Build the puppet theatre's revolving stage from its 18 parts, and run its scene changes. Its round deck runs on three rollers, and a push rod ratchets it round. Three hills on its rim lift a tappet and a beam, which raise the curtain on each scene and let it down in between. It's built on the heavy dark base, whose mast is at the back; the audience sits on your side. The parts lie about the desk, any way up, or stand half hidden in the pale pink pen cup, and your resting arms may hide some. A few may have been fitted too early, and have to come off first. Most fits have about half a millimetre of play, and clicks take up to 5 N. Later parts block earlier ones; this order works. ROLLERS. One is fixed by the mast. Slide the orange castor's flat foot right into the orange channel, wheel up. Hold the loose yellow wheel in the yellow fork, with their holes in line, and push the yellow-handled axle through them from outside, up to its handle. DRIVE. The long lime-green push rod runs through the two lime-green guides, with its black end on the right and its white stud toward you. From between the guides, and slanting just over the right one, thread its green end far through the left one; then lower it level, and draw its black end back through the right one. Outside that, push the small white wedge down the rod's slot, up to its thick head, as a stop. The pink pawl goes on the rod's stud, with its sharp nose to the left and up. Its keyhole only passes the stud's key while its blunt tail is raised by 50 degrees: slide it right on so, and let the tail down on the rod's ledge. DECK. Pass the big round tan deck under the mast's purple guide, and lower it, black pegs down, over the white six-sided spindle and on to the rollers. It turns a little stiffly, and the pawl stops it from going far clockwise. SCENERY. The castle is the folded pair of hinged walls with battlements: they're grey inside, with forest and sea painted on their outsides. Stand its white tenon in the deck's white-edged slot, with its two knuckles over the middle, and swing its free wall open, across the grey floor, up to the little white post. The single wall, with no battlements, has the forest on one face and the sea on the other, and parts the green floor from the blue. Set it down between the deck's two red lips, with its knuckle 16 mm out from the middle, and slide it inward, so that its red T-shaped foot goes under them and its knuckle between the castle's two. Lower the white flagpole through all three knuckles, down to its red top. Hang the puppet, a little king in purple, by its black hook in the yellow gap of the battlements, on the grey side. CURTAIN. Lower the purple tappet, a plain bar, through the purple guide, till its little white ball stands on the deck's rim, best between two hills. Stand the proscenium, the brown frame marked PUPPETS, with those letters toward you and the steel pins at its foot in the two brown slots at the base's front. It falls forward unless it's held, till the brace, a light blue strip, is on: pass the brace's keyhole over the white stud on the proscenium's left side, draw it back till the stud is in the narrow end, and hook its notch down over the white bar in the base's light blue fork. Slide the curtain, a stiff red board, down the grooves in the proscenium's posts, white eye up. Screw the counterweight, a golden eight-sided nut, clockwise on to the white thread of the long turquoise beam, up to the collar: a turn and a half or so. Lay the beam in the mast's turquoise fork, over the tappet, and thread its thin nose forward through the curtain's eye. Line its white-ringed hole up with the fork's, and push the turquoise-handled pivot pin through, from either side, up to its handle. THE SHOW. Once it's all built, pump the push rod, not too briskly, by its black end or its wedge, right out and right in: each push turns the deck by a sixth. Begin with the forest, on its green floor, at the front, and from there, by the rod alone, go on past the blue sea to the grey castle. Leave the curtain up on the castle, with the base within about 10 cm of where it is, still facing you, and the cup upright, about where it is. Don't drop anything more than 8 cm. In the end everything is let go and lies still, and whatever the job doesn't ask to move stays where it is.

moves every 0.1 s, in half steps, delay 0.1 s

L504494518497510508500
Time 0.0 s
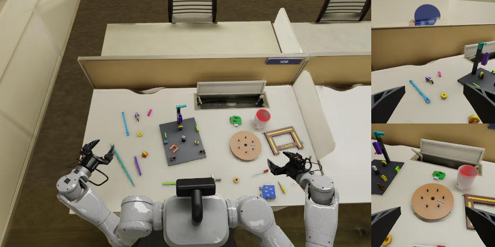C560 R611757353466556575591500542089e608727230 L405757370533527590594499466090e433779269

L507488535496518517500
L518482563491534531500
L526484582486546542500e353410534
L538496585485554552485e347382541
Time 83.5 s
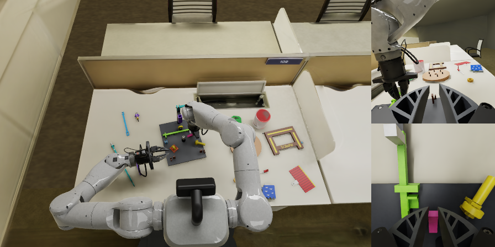C560 R515807407508600502525500403013e555702354 L482772365597502524524511404023e390731286

hold
R499504508500500500506
R496508517
R495508515
R497504510
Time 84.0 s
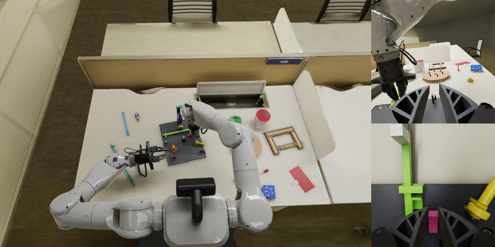C560 R515808409508600502525500403013e553704354 L482772365597502524524511404023e390731286

R499502510
R499502510
R495502515
R494502521
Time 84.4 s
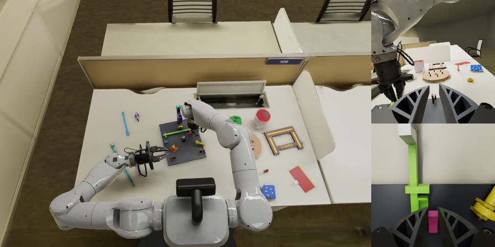C560 R514808412508600502525500403013e551706354 L482772365597502524524511404023e390731286

R496502518
R497500512
R499500506
hold
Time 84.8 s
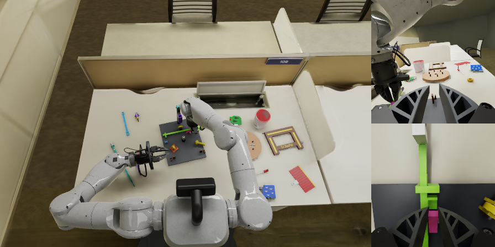C560 R514808414508600502525500403013e549709354 L482772365597502524524511404023e390731286

hold
hold
hold
R502502502499500510500
R502504502496500522500
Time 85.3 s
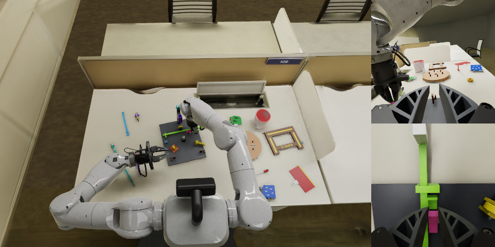C560 R514808414506600501526500403013e551710354 L482772365597502524524511404023e390731286

R504508502491500535500
R504508502490502541500
R504508502491504535500
R504506502495502527500
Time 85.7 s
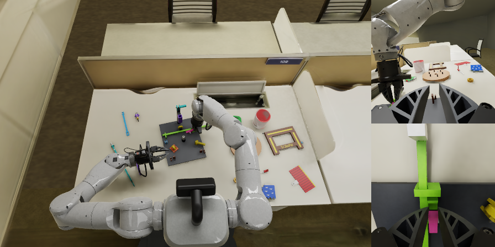C560 R514809414481598495526500403013e560711355 L482772365597502524524511404023e390731286

R502504500497502514500
hold
hold
hold
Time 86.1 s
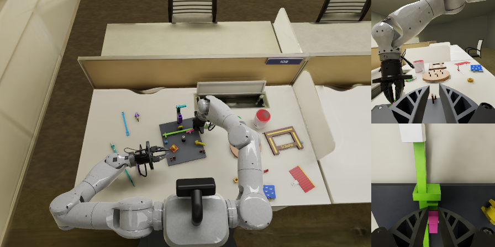C560 R514810414475597494525500403013e564713355 L482772365597502524524511404023e390731286

hold
R500502500500500500516
R500500500500500500516
R500500500498500500510
hold
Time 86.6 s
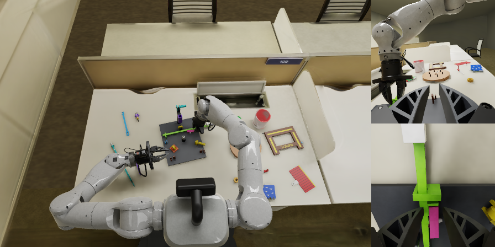C560 R515810415475597494525500403028e564713355 L482772365597502524524511404023e390731286

hold
hold
hold
hold
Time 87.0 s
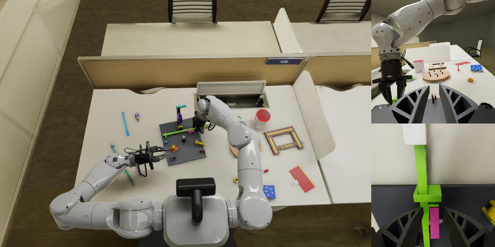C560 R515810415475597494525500403028e564713355 L482772365597502524524511404023e390731286

hold
hold
R504480502
R510462501
R532442499502506496500
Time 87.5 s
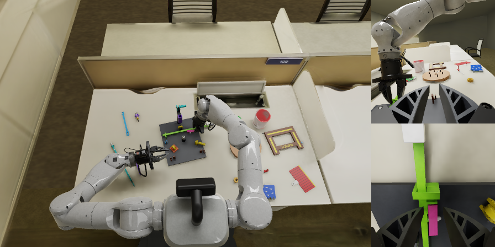C560 R515807415475596493525500403028e566710355 L482772365597502524524511404023e390731286

R553436491501510492500
R586446478503514490511
R613462465503518488511
R627478458499516486517
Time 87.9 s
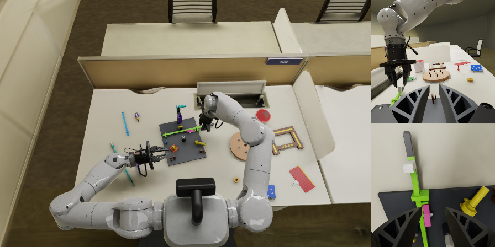C560 R531796410481598497515500401038e578698351 L482772365597502524524511404023e390731286

R627484458499516488512
R627494458501516490517
R629500457501516490512e566460453
R627508458501516488513e556468454
